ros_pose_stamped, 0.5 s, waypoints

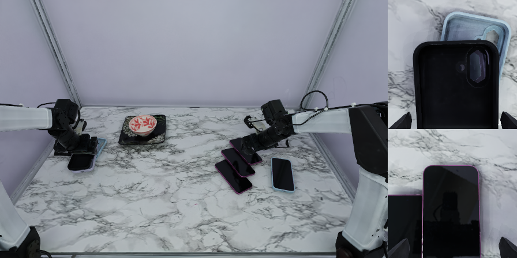R 419 -237 46, 42 31 -85, 43 -90 -11, 89. L 390 413 41, 35 4 -94, 9 -100 -1, 91. Camera -180 -1 645, 76 -1 -65, 0 -100 1
right_pose: {position: {x: 0.4186, y: -0.2367, z: 0.0463}, orientation: {x: -0.942, y: -0.199, z: -0.247, w: 0.111}}
right_gripper: {position: 0.0887}
left_pose: {position: {x: 0.3896, y: 0.4134, z: 0.0414}, orientation: {x: -0.983, y: -0.042, z: -0.178, w: 0.013}}
left_gripper: {position: 0.0908}

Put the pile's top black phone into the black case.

right_pose: {position: {x: 0.4280, y: -0.2304, z: 0.0383}, orientation: {x: -0.941, y: -0.200, z: -0.251, w: 0.110}}
right_gripper: {position: 0.0901}
left_pose: {position: {x: 0.3890, y: 0.4129, z: 0.0412}, orientation: {x: -0.983, y: -0.042, z: -0.176, w: 0.012}}
left_gripper: {position: 0.0655}
